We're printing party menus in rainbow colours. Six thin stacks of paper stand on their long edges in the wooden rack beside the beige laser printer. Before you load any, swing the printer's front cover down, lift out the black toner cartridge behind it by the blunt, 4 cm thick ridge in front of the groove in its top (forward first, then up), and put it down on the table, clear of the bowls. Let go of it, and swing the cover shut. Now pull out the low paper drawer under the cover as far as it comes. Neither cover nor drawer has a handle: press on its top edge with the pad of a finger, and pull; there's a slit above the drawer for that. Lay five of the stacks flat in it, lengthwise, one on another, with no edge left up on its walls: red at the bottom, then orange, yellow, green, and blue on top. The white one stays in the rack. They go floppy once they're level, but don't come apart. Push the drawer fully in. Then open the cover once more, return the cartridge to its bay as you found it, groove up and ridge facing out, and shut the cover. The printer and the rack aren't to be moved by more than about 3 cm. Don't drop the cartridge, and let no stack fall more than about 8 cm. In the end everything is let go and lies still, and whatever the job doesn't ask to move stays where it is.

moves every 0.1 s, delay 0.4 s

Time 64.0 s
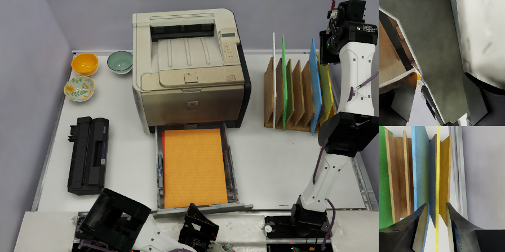C561 R620679412525577559597477489026 L507730297526555579482584448066

L499508487493501499500
R501502506502500500500 L499508487493501499500
R503504511504500500500 L499508488493500499500
R507516517505500500500 L499508488493500499500
R511529521504500500500 L499508487493501499500
R512535516 L499508487493501499500
R511528512503500500500 L499508487493501499500
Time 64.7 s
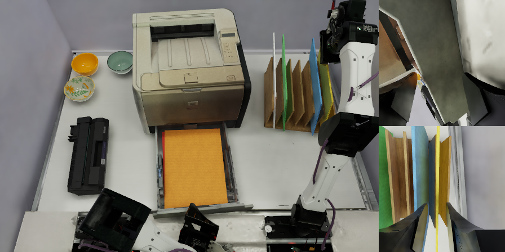C561 R620679412525577559597477489026 L507730297526555579482584448066

R507521508503499500493 L499508488493500499500
R504512504503499500493 L499508488493500499500
R500505502503499500488 L499508488493501499500
R498499501503499501492 L499508487493501499500
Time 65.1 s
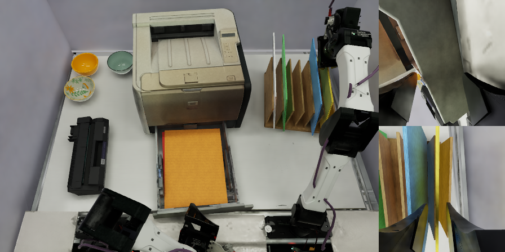C561 R623690415526578557597477488026 L507730297526555579482584448066

R497498500503499501494 L499508487493501499500
R498498500 L499508487493501499500
R498497500 L499508488493500499500
R498494500503499501500 L499508487493501499500
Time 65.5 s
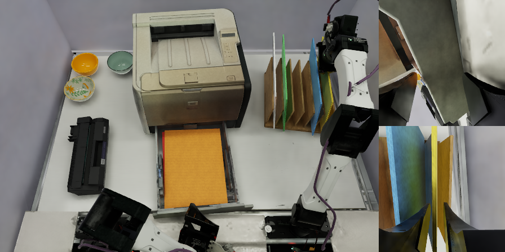C561 R625695416526578557596476488016 L507730297526555579482584448066

R498492500503499500487 L499508487493501499500
R498493500503499500487 L499508487493500499500
R499495500502500500493 L499508488493500499500
R498496501 L499508488493501499500
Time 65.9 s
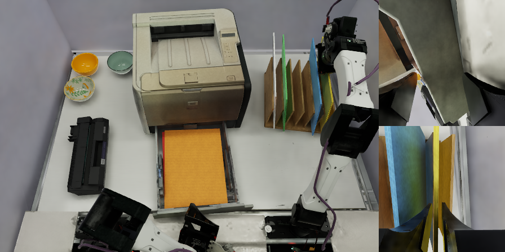C561 R625697416526578557596476488013 L507730297526555579482584448066

R499496501 L499508487493501499500
R499496501 L499508487493501499500
R499493495500500501496 L499508487493501499500
R497490490499501501496 L499508487493501499500
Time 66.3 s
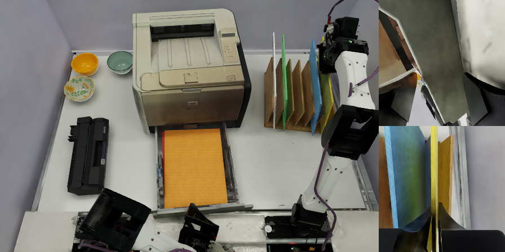C561 R626696416526577558597477488004 L507730297526555579482584448066

R495479478498501502496 L499508488493500499500
R491468467497501503496 L499508488493500499500
R488451453498502504496 L499508487493501499500
R485439444499503505496 L499508487493501499500
R483431437502503505496 L499508487493501499500
R481429433503503505496 L499508488493500499500
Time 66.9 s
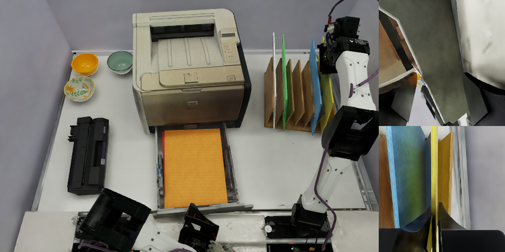C561 R625693412525578557597477489004 L507730297526555579482584448066

R481436429504504505496 L499508487493501499500
R481443428504504505496 L499508487494501499500
R481450428505504505496 L499508487493501499500
R481453428506505504496 L499508488493500499500
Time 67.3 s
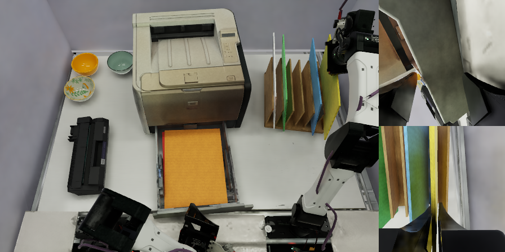C561 R621677399523578558597480488004 L507730297526555579482584448066

R479455429509506506496 L499508488493500499500
R475457430512508508496 L499508487493501499500
R457473438512507520496 L499508487493501499500
R440487447511505531496 L499508487493501499500
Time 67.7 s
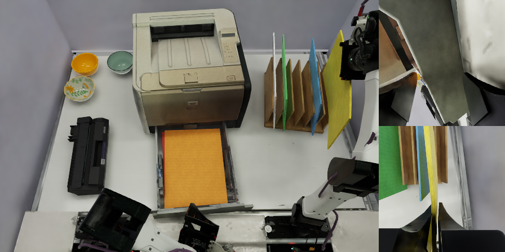C561 R614656377522573565598484484004 L507730297526555579482584448066

R425507462506502542496 L499508488493500499500
R417523475499499549496 L499508487493501499500
R418531487493499553496 L499508487493501499500
R419529495490500553496 L499508488493500499500
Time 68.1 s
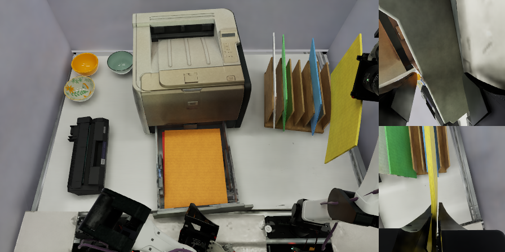C561 R606641353521563575597495477004 L507730297526555579482584448066

R420520503491500553496 L499508488493500499500
R420511509492500554496 L499508487493501499500
R416504515496498554496 L499508487493501499500
R412500519499496555496 L499508488493500499500
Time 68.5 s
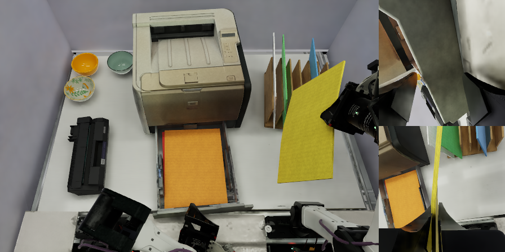C561 R583647338492564576592535480004 L507730297526555579482584448066

R409502521504491551496 L499508488493500499500
R410501523509488548496 L499508488493501499500
R423507526514486538496 L499508487494501499500
R433511527518485531496 L499508487493501499500
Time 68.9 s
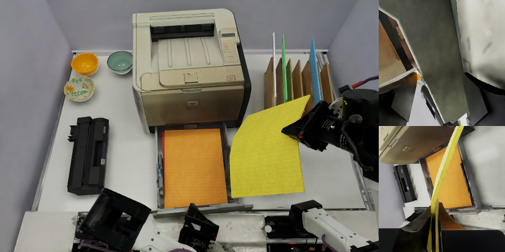C561 R561658334460561569568570478004 L507730297526555579482584448066

R452512526519486522496 L499508488493500499500
R464513523518487516496 L499508488493500499500
R475507518513490511496 L499508487493501499500
R482507515509493507496 L499508487493501499500
